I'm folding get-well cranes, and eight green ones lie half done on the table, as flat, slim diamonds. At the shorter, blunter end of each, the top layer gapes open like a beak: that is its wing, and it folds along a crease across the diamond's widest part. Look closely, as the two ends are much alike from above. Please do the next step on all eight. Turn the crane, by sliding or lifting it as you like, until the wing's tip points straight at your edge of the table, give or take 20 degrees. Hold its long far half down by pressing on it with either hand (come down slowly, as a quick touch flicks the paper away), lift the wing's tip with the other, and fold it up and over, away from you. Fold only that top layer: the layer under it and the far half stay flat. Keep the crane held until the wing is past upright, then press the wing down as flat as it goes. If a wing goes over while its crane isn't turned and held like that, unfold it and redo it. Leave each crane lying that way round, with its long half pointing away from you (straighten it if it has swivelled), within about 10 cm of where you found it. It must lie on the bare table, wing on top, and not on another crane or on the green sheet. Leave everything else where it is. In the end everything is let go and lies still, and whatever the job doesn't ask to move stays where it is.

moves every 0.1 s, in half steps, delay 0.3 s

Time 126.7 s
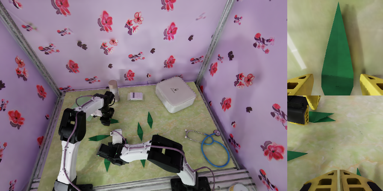C550 R465707341489558581599499514000 L441722380500600499513501599051

L498500500500500502494
L500500500500500500494
L500500500500500500494
L500500502500500500494
L500500502500500500494
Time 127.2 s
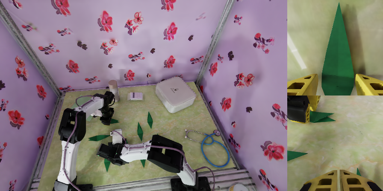C550 R465707341489558581599499514000 L441722380500600499513501599041

L500500502500500500495
L500500502500500500495
L500500502500500500507
hold
L500482500
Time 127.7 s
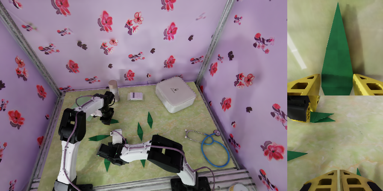C550 R465707341489558581599499514000 L441722380500600499513501599036

L500464502
L504462497500514500500
L511460493502530500500
L525460481502572502500
L538458469502608502500
L550458458501640504500
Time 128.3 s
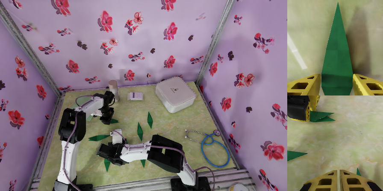C550 R465707341489558581599499514000 L441722380500600499515501599036

L559458447503658504500
L555456448504656502500
L548458456506646503500
L536474472506614501500
L527488481508586499500
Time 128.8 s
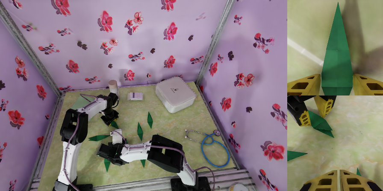C550 R465707341489558581599499514000 L448722375499600498574502568036

L519492492508554499500
L515494494506534499500
L515494492504520500523
L513492492504512500523
L511472493502508500513
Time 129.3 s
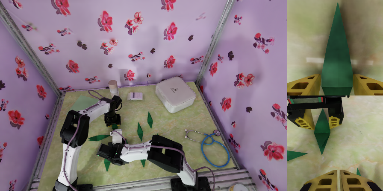C550 R465707341489558581599499514000 L454722371499600500599501517036

R500500500500500500505 L500500500500500500500
R500500500500500500505 L500500500
R500500500500500500505
R500500500500500500505
L500496500
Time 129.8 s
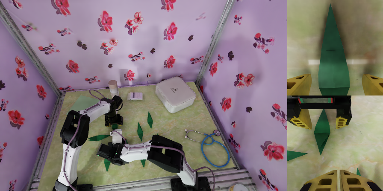C550 R465707341489558581599499514000 L455722371500600501599500512057

L500492500
L507472495500502500500
L511450491502506500500
R494500503 L512446498499500490495
R485502508 L513442508497496477495
R470508514 L519438527496486453494
R455512523 L521438539492476435494
R455512521 L523446543485472426494
R464510516 L532452546484474419494
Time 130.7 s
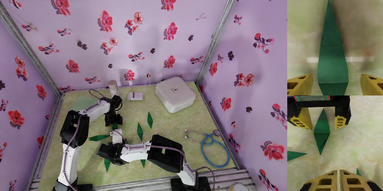C550 R465707342489558581599499514000 L455721371504600499599496513053

R477504507 L542464536486482432494
R479500503 L544472520487488446494
R481498504 L541470511493494463494
R481496504 L536464515499496476494
R484498502 L531464512502498484500
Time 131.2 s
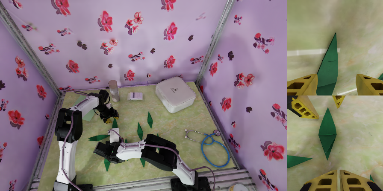C550 R461710345490558581599499513000 L454717378544590493586461534041

R484498502 L525468513503498488500
R488498502 L521472511503498490500
R492500501 L519474510503498492500
R496500500 L515476510503500494500
L509482507
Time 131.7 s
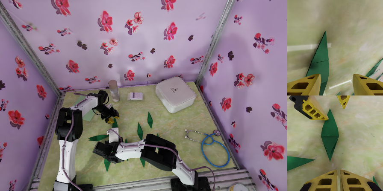C550 R459710345490557581599499513000 L457716378551586492582455536036

L506490501
L503500492
L501502490
L501502492
L501502492
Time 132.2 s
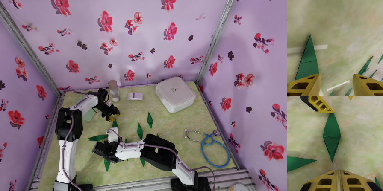C550 R459710345489557581599499514000 L459713381553584495580452535036

L501502494
L500502496
hold
hold
hold
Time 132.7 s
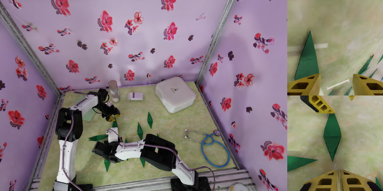C550 R459710345489558581599499514000 L459713380553584493580452535036

R490504499 L489506505500496500500
R482506498500498498500 L481510510498494500500
R484514498 L481516508498494500500
R492518497 L485524504496496501500
R498524500 L486528502494496501500
R496526503 L488532502494496501500
R493524509 L487528504494496501500
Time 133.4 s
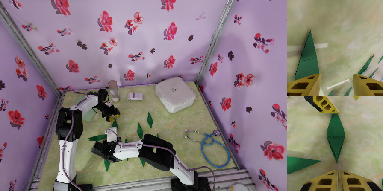C550 R457711345489558581599499514000 L459713380553584493580452536036

R492518515 L487522506
R492510519501498506500 L489518507
R491502521501498506500 L489516509
R490498515503498506500 L489514509
R491498509501498506500 L489514509498496500500
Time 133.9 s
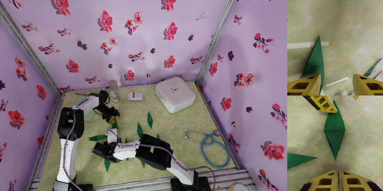C550 R457716347491559580599496514000 L459717379552585490581455538036

R490500503501498506500 L489514511
R490500503 L489514511
R492498503 L489510511
R492498503 L489510509
R492498503 L489510509
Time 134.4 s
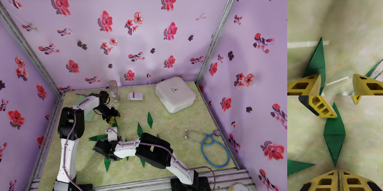C550 R457716349490559580599497515000 L459718379552584489581455538036

R492498501 L489510509
R494498501 L489510507
L491510505
L491510505
L491510505
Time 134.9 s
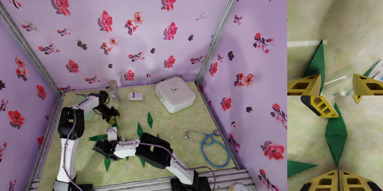C550 R456716349489558580599498515000 L458718379554583489579454540035

R504502499 L494508503
R504504499 L494508503
R504504499 L494508503
R504504499 L494508503
R504504499 L494508501
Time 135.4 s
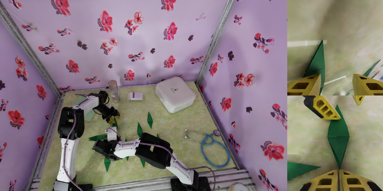C550 R456716349488558581599500515000 L458718379555583489579454540035

R504504499 L494508501
R504504499 L494508501
R504504499 L494508501
L494508501
L494508501
L494508501
L494508501
R499500508 L496506501
R498500516 L498506500
R497500524 L498506500
R493498527 L498506500
R489488527 L498506500
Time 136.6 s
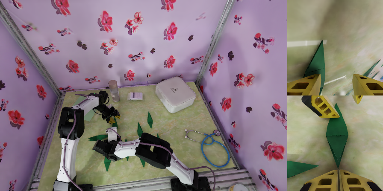C550 R456716349488558581599499515000 L458718379555583489579454540035

R483476526504500502500 L498506500
R476462529505500505500 L498506500
R473456535507500505500 L498506500
R477460541507500505500 L498506500
R480466546506500503500 L498506500
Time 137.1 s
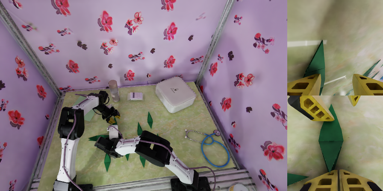C550 R457717354490559580599497515000 L458718379555583489579454540035

R481476552506498503500 L498506500
R477482556508498503500 L498506500
R476490549507498505500 L498506500
R474494545507498505500 L498506500
R474496533505498507500 L498506500
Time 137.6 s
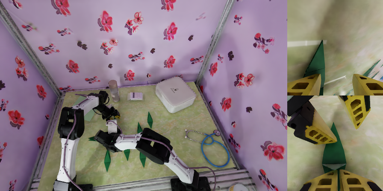C550 R456713361490556582599497514000 L458718379555583489579454540035

R474496527505498507500 L498506500
R475494521505498509500 L498506500
R478494517503498508500 L498506500
R480494516503498508500 L500506498
R480494514503498508500 L500506496
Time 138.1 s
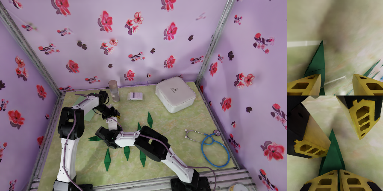C550 R455716367491555583599495514000 L458718380554583489579454540035

R482494514501500508500 L498494498502502502500
R482494514501500508500 L494480501506502503500
R484494512501500508500 L481466510502502502500
R489496511501500506500 L470452516
R493498505 L476442513
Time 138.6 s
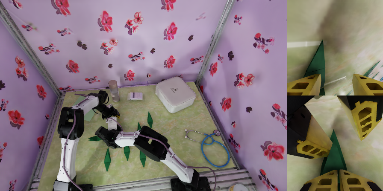C550 R454716368490554583599495515000 L458718380554583490579454540035

R492496501498500502500 L491438495496506498500
R492498499 L508442485493508495500
R494502497496500501500 L516446484491508495500
R503508494 L518458482491508493500
R505510495494500497500 L519466478493508493500
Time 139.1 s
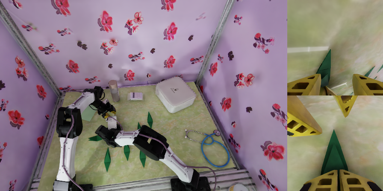C550 R453717370488554583599498515000 L450713387551586495580455541035

R507508493494502497500 L517470474493508493500
R511510489494502497500 L519472476495506493500
R511510489494502497500 L519470480497506494500
R511510489494502497500 L518470482497506494500
R511510489494502497500 L521470480497506494500
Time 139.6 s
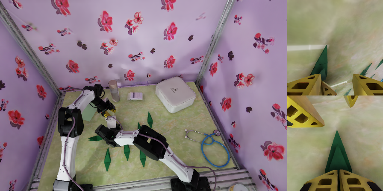C550 R452717370487555583599499516000 L450711388550586493580457541035

R511510489494502497500 L520472484497506492500
R511510489494502497500 L518476488499504492500
R511510489494502497500 L515478494501502492500
R511510489495502495500 L512482498
R511510489495500495500 L510484499
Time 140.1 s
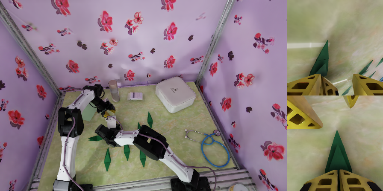C550 R452717370487555582599500516000 L450710386550586490581457541035

R511510489495500495500 L508486499
R509508491497500496500 L504488500
R509508491497498494500 L502488500
R509508491497498494500 L498490502
R509508491497498494500 L498490502
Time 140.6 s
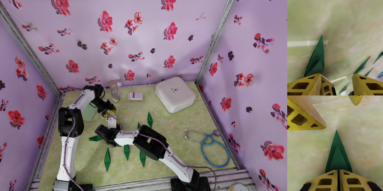C550 R452717370487555582599502514000 L452709385553584489580455541035

R509508491497498494500 L498492502
R509508491497498494500
R509508491497498494500
R507508493497498494500 L498506500
R505508495 L498506500
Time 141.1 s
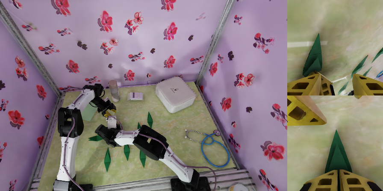C550 R452717370487555582599502514000 L452707386553584490580454540035

R502506496 L498506500
R502506496 L498504500
R502506496 L498504502
R502506496
R500506496
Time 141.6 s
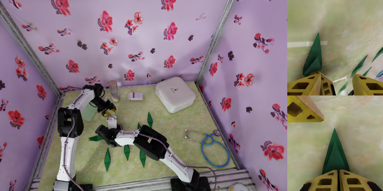C550 R453717369488556582599501515000 L452707385553584490580455540035

R500506496
R500506498
R498490500500500500500
R496472500501500504500
R494448501503500506500
R489424505507500511500
R485406490508496513500 L495480491509512505523
R479390475510492515500 L488458480517524508523
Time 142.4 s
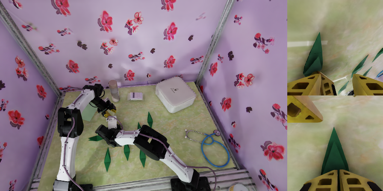C550 R453717369488557581599499515000 L452707385553584489580455540035

R476384436510484517500 L472452452536554517513
R468386399510474519500 L459454424549580526500
R464408370510466519500 L449480405554600533500
R461428362510464519500 L448504413560612536500
R461446380512466520500 L447524421556620537500
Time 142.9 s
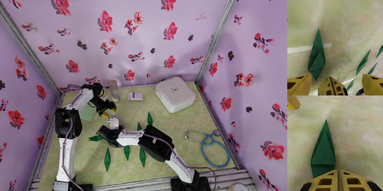C550 R459712361488563577598494520000 L450703382549587492585454525058

R456450398513470524500 L444532429554624539500
R448452433514478530500 L444530434547628540500
R444452461516486534500 L442526434543630542500
R439442490516494536500 L445526441535624539500
R441434505514498536500 L446530445529614538500
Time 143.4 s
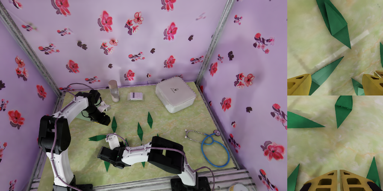C550 R462713333476567570590488542000 L442702360527596494585473455058

R438428510514498534500 L458536464520590531500
R442430511514498532500 L468540480515568526500
R444430511514500532500 L480530498510542517500
R444430509514500532500 L486518502506526513500
R448434510512500530500 L491506505505514509500
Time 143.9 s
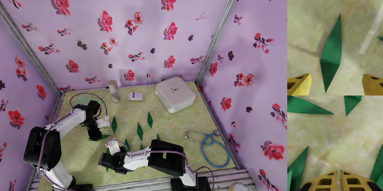C550 R461715328472567569588489546000 L434707345507600499541497409058

R454438510511500528500 L494504503503510506500
R462448511509502523500 L494504499501506506500
R472462511508502517500 L494504497501506506500
R483480508505502511500 L495504495500504504500
R494494503 L497502496
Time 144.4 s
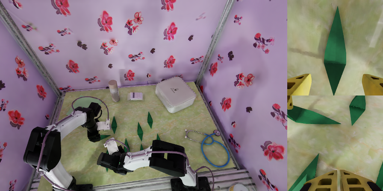C550 R457711328466562570588494547000 L432710345503600502529502404058

L498500498
hold
R500504500
R500504500
R500504498
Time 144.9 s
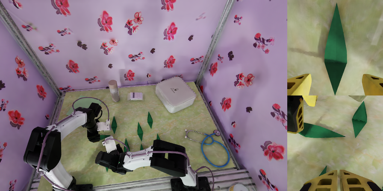C550 R454707330463558573589499546000 L431710345501600503526502404058

R502504498
R502504498
R502504498
R502504498
R502506498
R502504498
R502504500
R502504498
R502504498
R502504500
R502504500
R502504498
R502504500 L504522500
R502504500 L509544505
R502504498 L509560507
R502504500 L511568509
R502504500 L507568511
R502504500 L505562509
L505550509
L503544506
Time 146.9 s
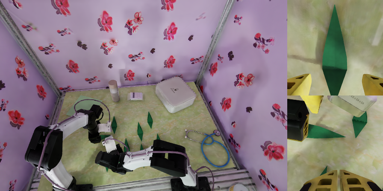C550 R454706330463558573589499546000 L432715345501600503525503403058

L503538504
L502534502
L502532500
L502530500
L502530498
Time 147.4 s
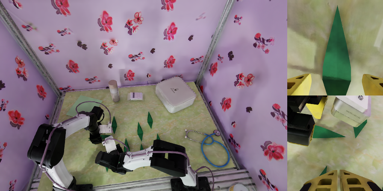C550 R454706330463558573589499546000 L432719346501600504525504403058

L500532498
L500526498
L500514500
L502508500
L500508500
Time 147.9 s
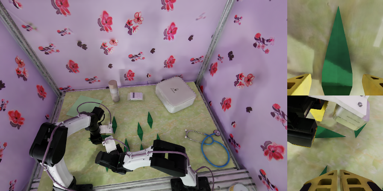C550 R454706330463558573589499546000 L432722346501600503525503403058

L500508500500500500495
L500506500500500500495
L500504500498500500494
L500504500498500500494
L500504500500500500494
L500504502500500500494
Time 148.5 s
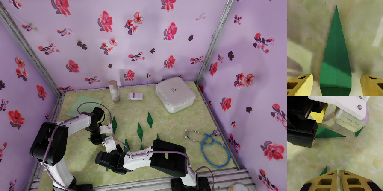C550 R454707329463558572589499546000 L432722345501600502525502403053

L500504504500500500494
L500504502500500500494
L500500500500500500494
L500500500500500500494
L500498500500500500494
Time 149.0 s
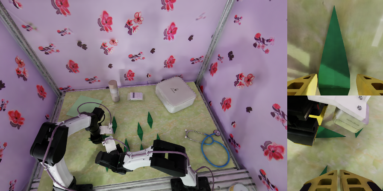C550 R454707329463558572589499546000 L433722345501600502525501403043

L500498502500500500494
L500498502502500500494
L500498504502500500495
L500498504502500500495
L500498504502500500507
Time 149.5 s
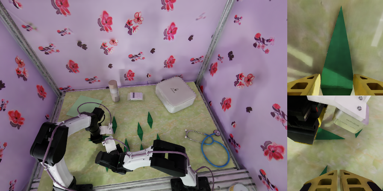C550 R454707329463558572589499546000 L433722345501600501525501403036

L500498504
L500498504
L500498504
hold
hold
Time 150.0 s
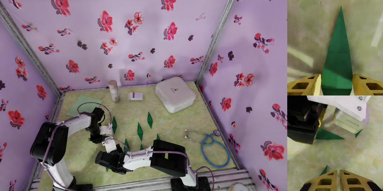C550 R454707329463558572589499546000 L433722345501600501525501403035

L500482502
L500464502
L501466508502488500500
L500466514502474500500
L498466528502438500500
L497468540500406500500
L494474548498380500500
L492484545494366499500
L487488541492356499500
L485486540492352497500
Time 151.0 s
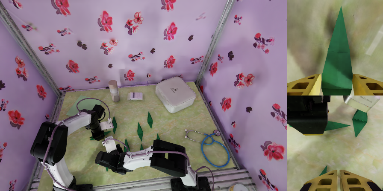C550 R454707329463558572589499546000 L434719350502600505551503414035

L487484539494360497500
L487486537494368497500
L489500525494398499500
L488514515494422499500
L487516504494450501500
